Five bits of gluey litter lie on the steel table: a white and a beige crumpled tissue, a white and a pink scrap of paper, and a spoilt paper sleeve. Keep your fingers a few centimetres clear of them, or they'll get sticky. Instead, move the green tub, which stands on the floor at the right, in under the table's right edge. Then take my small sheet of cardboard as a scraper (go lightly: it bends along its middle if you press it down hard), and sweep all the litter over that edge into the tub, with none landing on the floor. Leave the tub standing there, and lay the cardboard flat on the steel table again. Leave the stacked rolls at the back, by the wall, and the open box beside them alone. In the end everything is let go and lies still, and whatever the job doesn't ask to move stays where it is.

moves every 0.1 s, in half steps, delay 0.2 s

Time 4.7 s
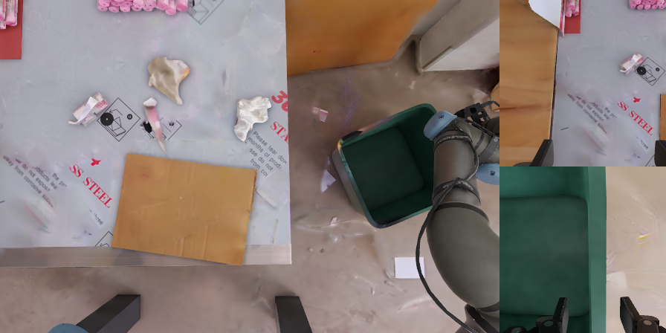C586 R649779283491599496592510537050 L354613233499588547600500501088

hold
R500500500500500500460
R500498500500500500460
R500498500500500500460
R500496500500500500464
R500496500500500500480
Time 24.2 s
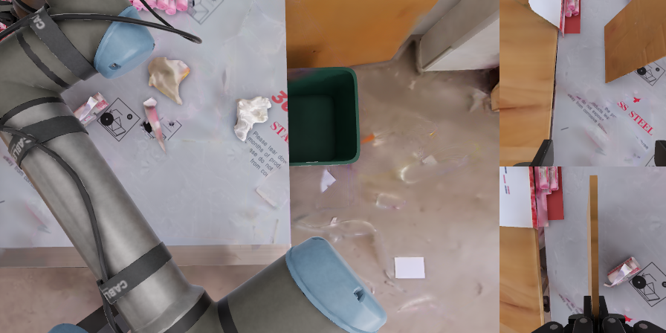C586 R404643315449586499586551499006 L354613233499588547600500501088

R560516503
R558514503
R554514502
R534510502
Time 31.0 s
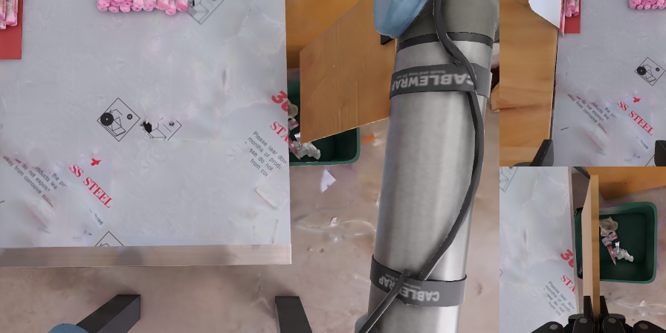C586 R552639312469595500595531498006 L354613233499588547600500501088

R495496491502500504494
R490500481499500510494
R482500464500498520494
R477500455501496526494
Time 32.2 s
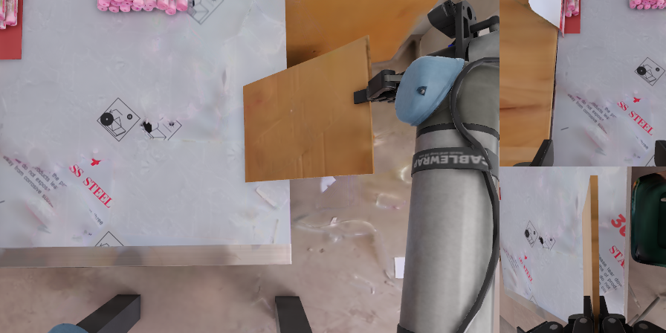C586 R541650287432573499573568501006 L354613233499588547600500501088

R454588414499500540494
R454594416501500540494
R460606429501502542494
R467612438499500542494
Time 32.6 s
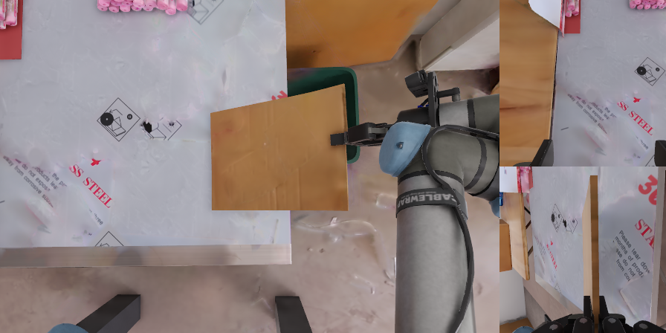C586 R533666270416554499554584500006 L354613233499588547600500501088

R474616451499500542494
R473614456499500540494
R471612460499502538494
R466610462500500536494
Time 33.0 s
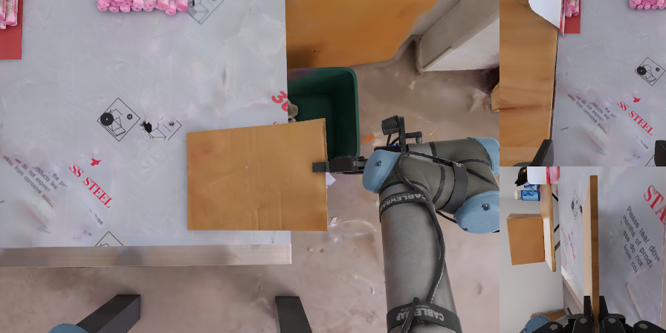C586 R527686259405530499530595500006 L354613233499588547600500501088

R475596473498500530494
R484580486499500526494
R493558495500500518494
R496548498500500516494
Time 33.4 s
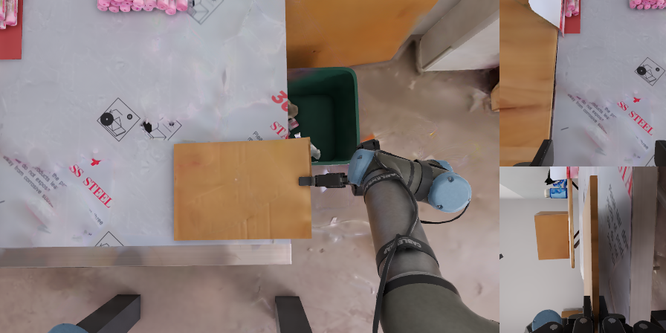C586 R522704253400508499508600500006 L354613233499588547600500501088

R498526500501500508494
R500512502
hold
hold
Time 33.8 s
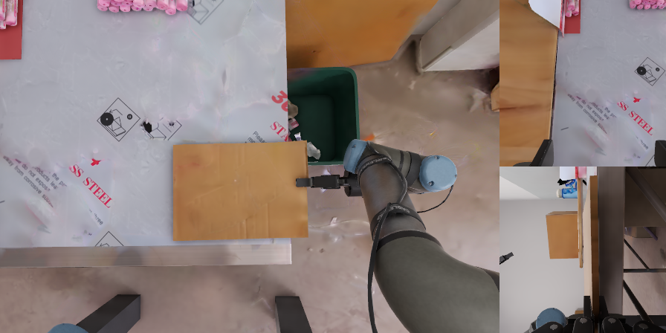C586 R521712253400500499500600500006 L354613233499588547600500501088

hold
R500500500500500500524
R500500500500500500524
R502500500500500500524
R502500500500500500515
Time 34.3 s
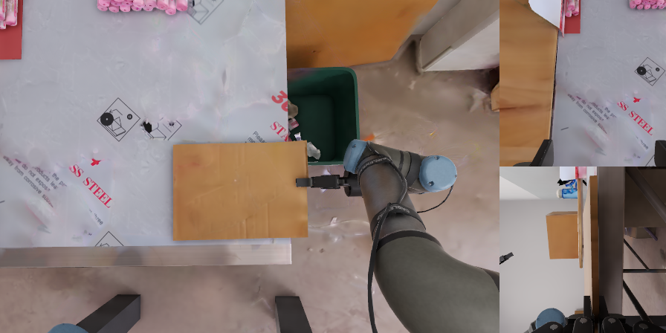C586 R521712253400500499500600500010 L354613233499588547600500501088

R513500491
R524502483
R540502471
R544502465
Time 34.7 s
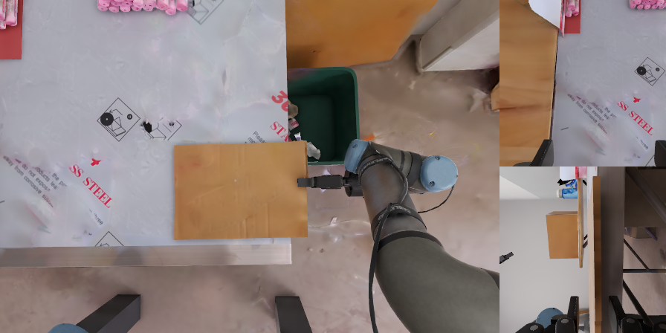C586 R522712252400500499500600500030 L354613233499588547600500501088

R542502467
R535502474
R520500486
R509500493
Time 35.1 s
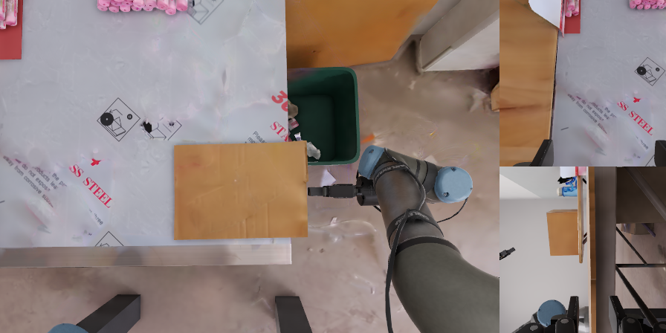C586 R530712247400500499500600500030 L354613233499588547600500501088

hold
hold
R500500500500500500470
R500500500500500500470
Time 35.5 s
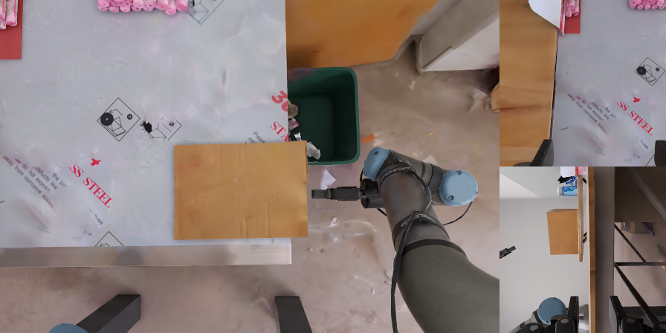C586 R532712246400500499500600500030 L354613233499588547600500501088

R498500500500500500470
R498500500500500500484
R488500501
R478500501
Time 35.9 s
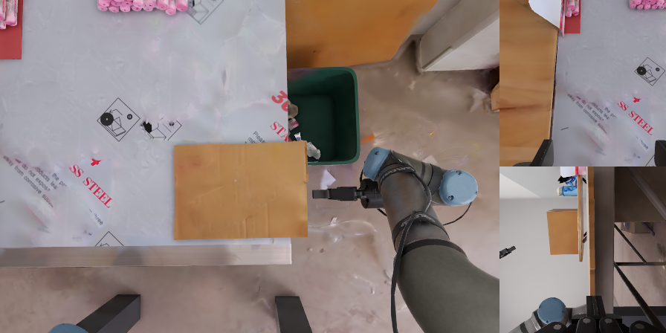C586 R531712246400500499500600500001 L354613233499588547600500501088

R466500500
R466500500
R466500500
R466500500
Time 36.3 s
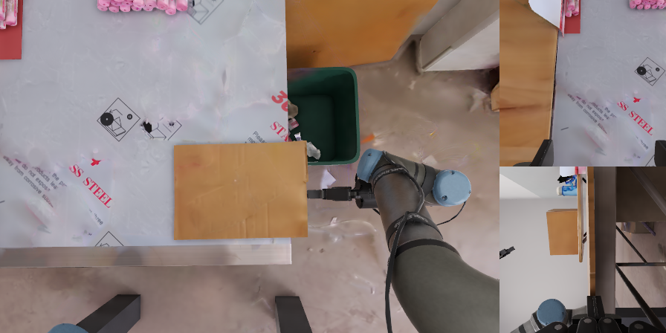C586 R527713246400500499500600500000 L354613233499588547600500501088

R466498500
R468498500
R480500500
R492500499
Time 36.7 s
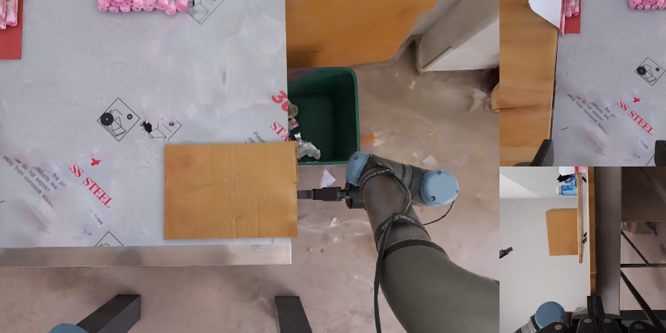C586 R521712246400500499500600500000 L354613233499588547600500501088

hold
hold
R518498500500500500540
R534496500500500500540
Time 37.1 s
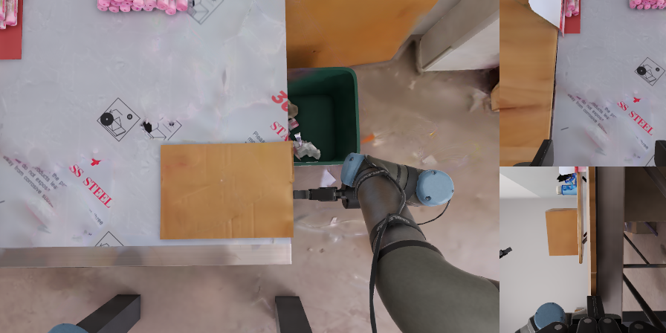C586 R519712246400500499500600500000 L354613233499588547600500501088

R562480501500500500540
R576466501498500500540
R574432501498500500540
R560408501500500500534
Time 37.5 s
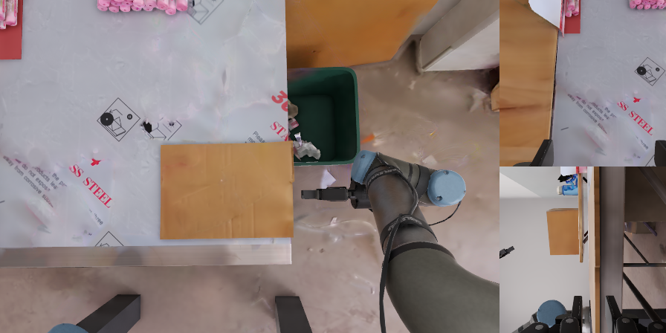C586 R527710246400500499500600500030 L354613233499588547600500501088

R546396499500500500522
R544400501500500500510
R534422500
R526442501
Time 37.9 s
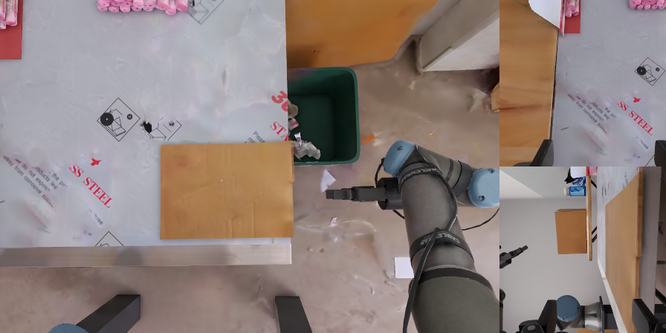C586 R538694246400500499500600499069 L354613233499588547600500501088

R512472499
R506488501
hold
hold
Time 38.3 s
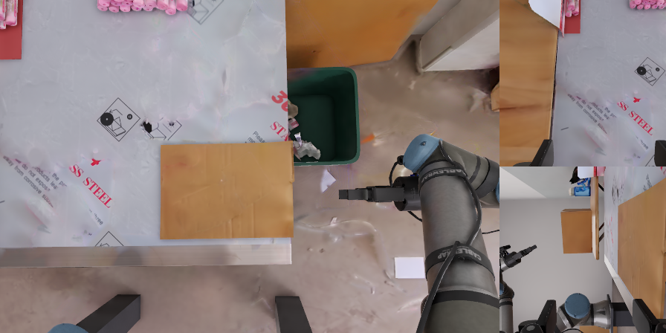C586 R542685246400500499500600499070 L354613233499588547600500501088

hold
hold
hold
hold
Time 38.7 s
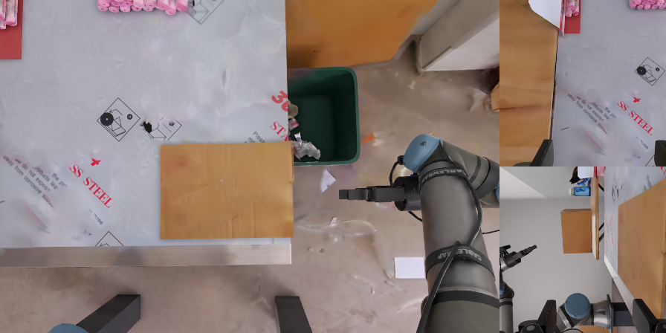C586 R542685246400500499500600499070 L354613233499588547600500501088

hold
hold
hold
hold
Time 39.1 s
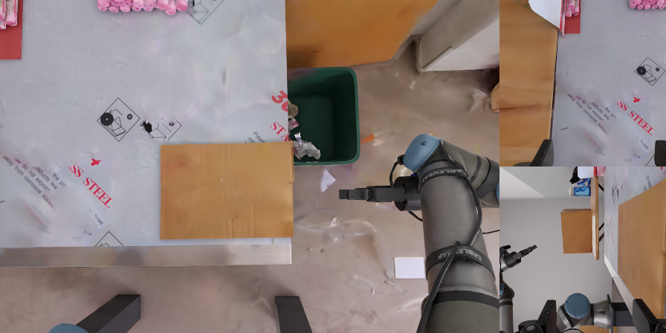C586 R542685246400500499500600499070 L354613233499588547600500501088

hold
hold
hold
hold
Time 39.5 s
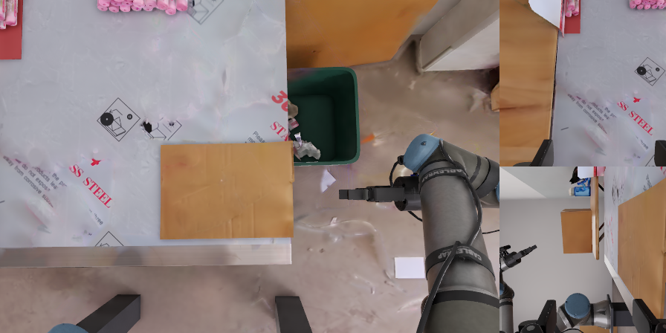C586 R542685246400500499500600499070 L354613233499588547600500501088

done
